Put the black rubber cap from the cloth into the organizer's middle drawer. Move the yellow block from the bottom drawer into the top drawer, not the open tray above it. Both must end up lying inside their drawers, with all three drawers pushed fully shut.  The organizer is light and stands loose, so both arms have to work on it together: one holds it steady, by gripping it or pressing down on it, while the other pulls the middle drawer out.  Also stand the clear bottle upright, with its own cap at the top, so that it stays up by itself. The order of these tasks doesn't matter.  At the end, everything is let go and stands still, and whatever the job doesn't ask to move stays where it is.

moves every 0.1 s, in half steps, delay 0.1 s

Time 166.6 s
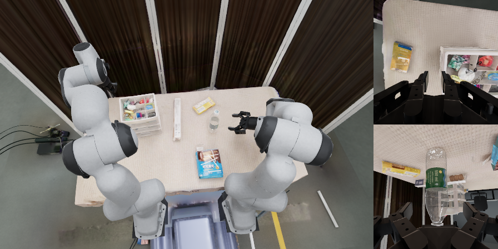C561 R560767400415541533463499407085e578646315 L392728422500600500599500517024e433646311

hold
hold
hold
hold
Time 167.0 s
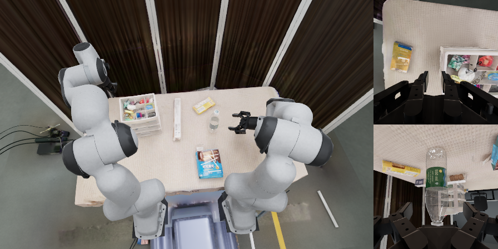C561 R560766400415541533463500407085e578646314 L392728422500600500599500517024e433646311

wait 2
L508516503500500500506
L516532505500500500506
L527552510500500500506
L535570513
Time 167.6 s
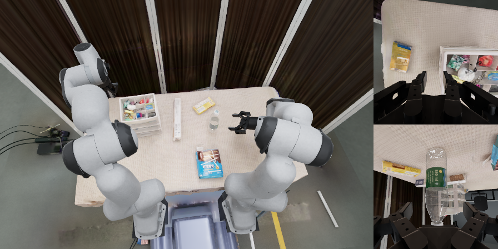C561 R560766400415541533463500407085e578646314 L393730422500600499599500516030e433646311

L533572515
L527568512
L517556507
L510548505504500502500
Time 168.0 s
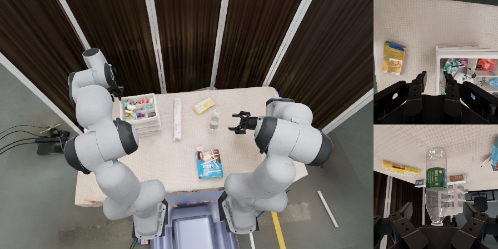C561 R560766400415541533463500407085e578646314 L397739424501600498599500516030e433647314

L506542504
L504542502
L504540504
L504540502
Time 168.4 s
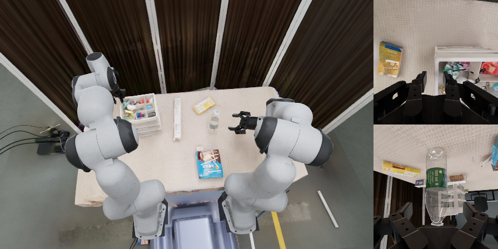C561 R560766400415541533463500407085e578646314 L398745424501600498599500516030e432648316

L502530502
L502520502
L502510504506498502500
L502506504506498502500
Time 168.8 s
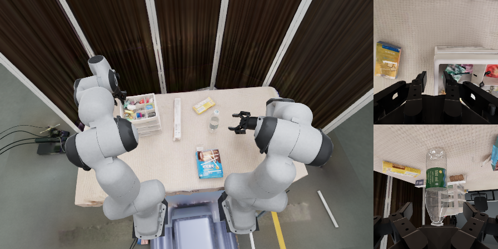C561 R560766400415541533463500407085e578646314 L398749424501600497599499515030e432648317

L502504504506498502500
L502504500
L502502496
L500498496
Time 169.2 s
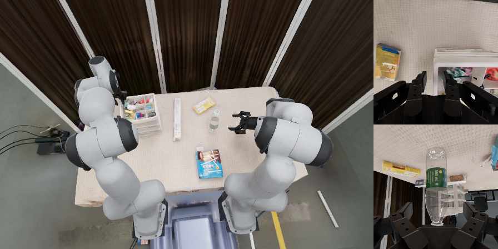C561 R560766400415541533463500407085e578646314 L398750425500600500599500516030e432648317

L499496494
L499496494
L499496494
L499496494
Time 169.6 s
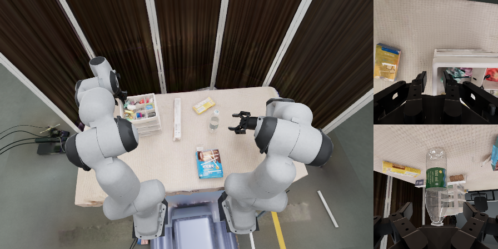C561 R560766400415541533463500407085e578646314 L399750425500600500599500516030e432648317

L498496496
hold
hold
hold
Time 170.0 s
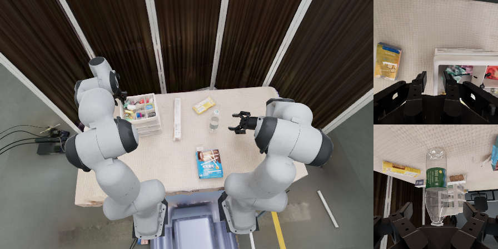C561 R560766400415541533463500407085e578646314 L398750424500600500599500516030e432648316

hold
hold
L500502502500502500470
L500502502500502500470
L500502502500502500472
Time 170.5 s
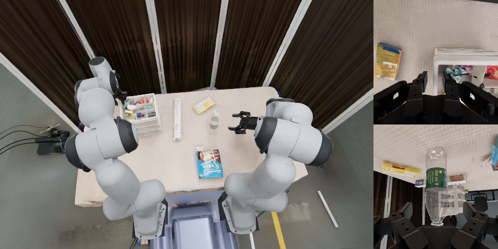C561 R560766400415541533463500407085e578646314 L398750424500600500599500516020e432648316

L500502502500500500488
L502504502500500500495
L502504502500500500495
L502504500500500500495
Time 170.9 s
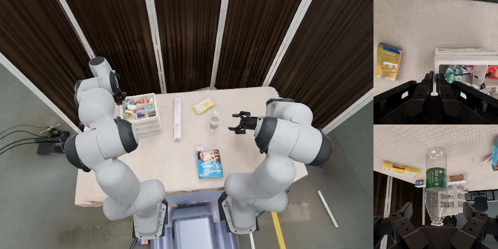C561 R560766400415541533463500407085e578646314 L398749424499600500599501516005e432648316

L504504498
L506504497
L506504495
L509504493
L511504491
L511504489
L513504489
L515506487
L515506485
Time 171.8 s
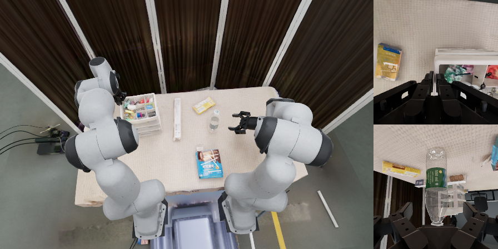C561 R560766400415541533463500407085e578646314 L398749424499600501599501516005e432648315

L517506485
L517506483
L518506481
L520506482
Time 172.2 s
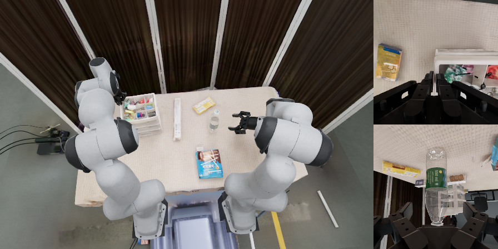C561 R560766400415541533463500407085e578646314 L398749424499600502599501516005e433648315

L520506482
L520506480
L520506480
L520506480
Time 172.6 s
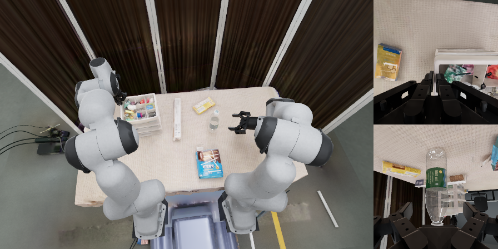C561 R560766400415541533463500407085e578646314 L399749424499600502599501516005e433647315

L520506482
L520506482
L518506481
L518506481
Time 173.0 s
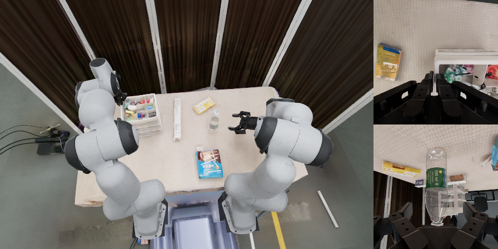C561 R560766400415541533463500407085e578646314 L399749423499600502599501516005e433647314

L517506483
L515506485
L513506487
L511506491
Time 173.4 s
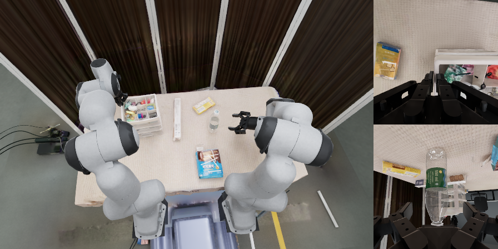C561 R560766400415541533463500407085e578646314 L400749422499600502599501516005e433647313

L507506493
L506506495
L504506494
L504506494
L504506494
L504506494
L504506494
L504506494
L504506494
L504506494
L504506494
L502502498496500498523
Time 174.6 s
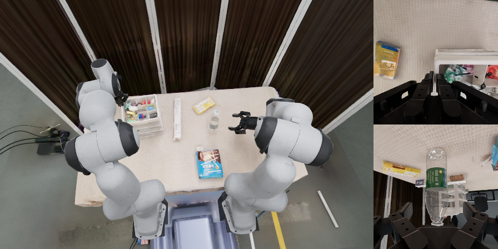C561 R560766400415541534463500407085e578646314 L401749422499600502599501516005e434647313

L500500500496500498523
L500500500496500498522
L493492509500500498510
L489468515
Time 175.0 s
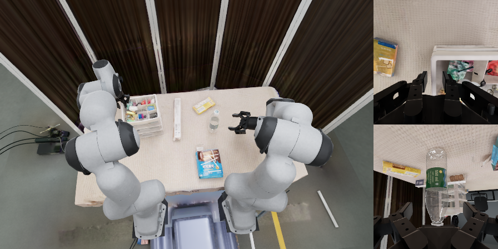C561 R560766400415541534463500407085e578646314 L402751420499600499599501515028e434647313

L485448517
L482420519
L478398518
L464384517
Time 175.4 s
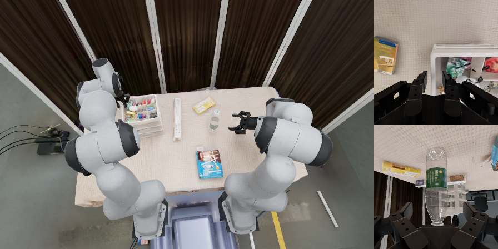C561 R560766400415541534463500407085e578646314 L402748419500600498599501515028e434646312

L451380514
L445398513
L445416513
L455446514
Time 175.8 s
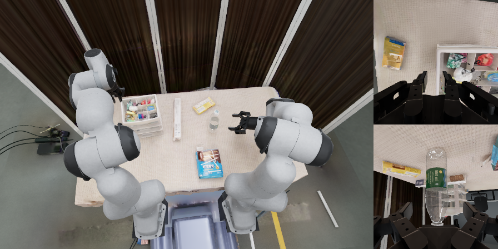C561 R560766400415541534463500407085e578646314 L399734419499600498598501517028e435645308

L466466517
L474476518
L478480518
L478480518504504498500
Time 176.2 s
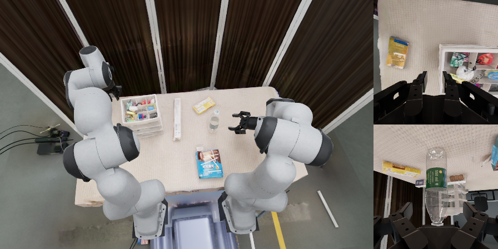C561 R560766400415541534463500407085e578646314 L397731419499600498598501518028e435645307

L478480518504504498500
L479482516
L485488515
L493498511
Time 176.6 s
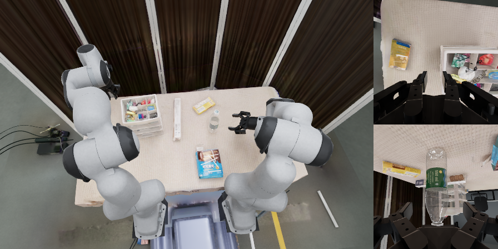C561 R560766400415541534463500407085e578646314 L395728420499600500599502516028e435645308

L499504510
L505508506
L506506504
L504502500
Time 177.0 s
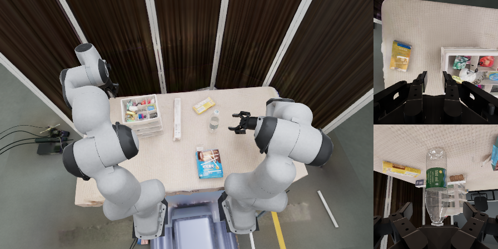C561 R560766400415541534463500407085e578646314 L394728421499600500599501516028e434645309

L504496498
L502496498
L502496498
L502496496
L502498496
L502498496
L502498496
L502498496
L502498496
L502498496
L502498496
L502498496
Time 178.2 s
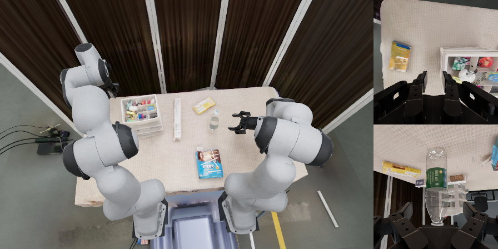C561 R560766400415541534463500407085e578646314 L394728421500600500599500516028e434646309

L502500496
L502502496
L502502496
L502502498
L500502498
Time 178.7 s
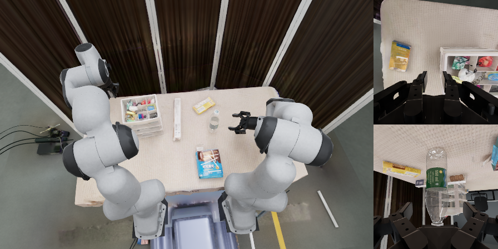C561 R560766400415541534463500407085e578646314 L394728421500600500599500516028e434645309

hold
hold
hold
hold
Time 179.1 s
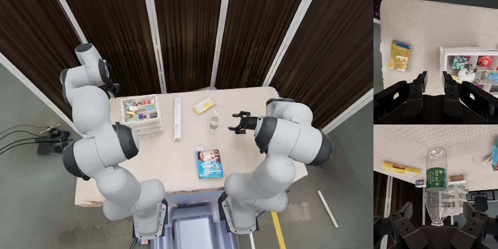C561 R560766400415541534463500407085e578646314 L395728421500600500599500516028e434645309

done
